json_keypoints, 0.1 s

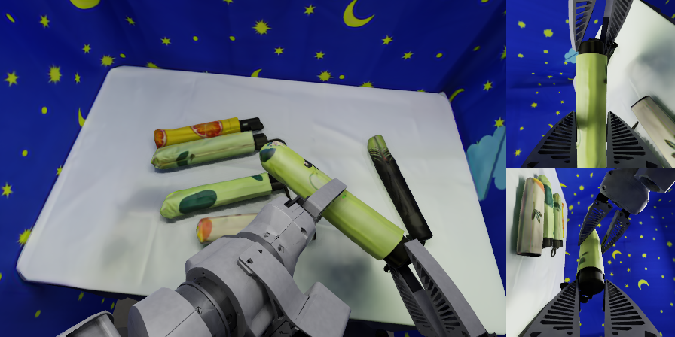R 299 -53 199, 95 30 0, 1 -4 100, 43. L 380 46 202, 58 -62 -53, -39 36 -84, 54. Camera 243 165 578, 46 -3 -89, -2 -100 2
{"right": {"points": [184.8, -89.2, 198.8, 298.8, -51.6, 167.4, 299.6, -54.1, 229.8]}, "left": {"points": [310.6, 119.9, 265.8, 365.2, 59.2, 170.3, 394.3, 32.2, 232.9]}}

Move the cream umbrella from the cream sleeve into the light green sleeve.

{"right": {"points": [184.7, -87.7, 198.1, 298.7, -50.5, 177.4, 299.3, -52.1, 218.3]}, "left": {"points": [309.2, 118.8, 265.4, 367.5, 54.0, 178.7, 388.3, 34.8, 223.2]}}
